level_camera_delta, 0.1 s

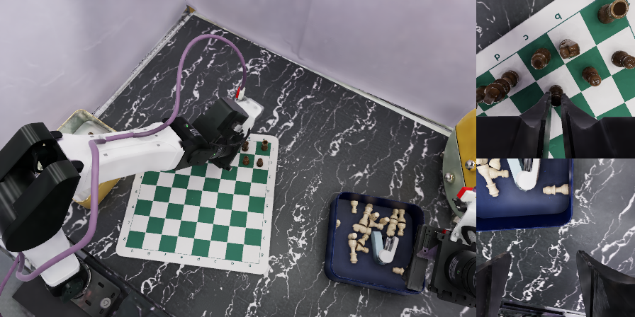R 321 611 45, 8 95 31, 97 0 -26, 69. L -27 734 332, 34 83 44, 79 1 -62, 11. Camera 768, -1 92 40, 100 1 0

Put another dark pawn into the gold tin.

R500500500500500500501 L494491498498502502489
